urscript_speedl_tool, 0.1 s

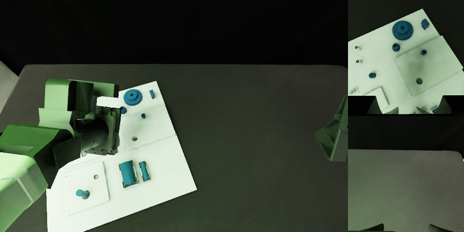R 286 335 132, 2 68 73, 100 -1 -2, 74. L -168 470 177, 8 84 53, 99 0 -15, 28. Camera 567, -2 88 47, 100 2 0

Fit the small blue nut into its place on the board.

speedl(in_tool([0.000, 0.000, 0.000, 0.00, 0.00, 0.00]), a=5) # right
rq_move(0) # right
speedl(in_tool([0.034, 0.036, 0.076, -0.09, 0.02, 0.11]), a=5) # left
rq_move(157) # left
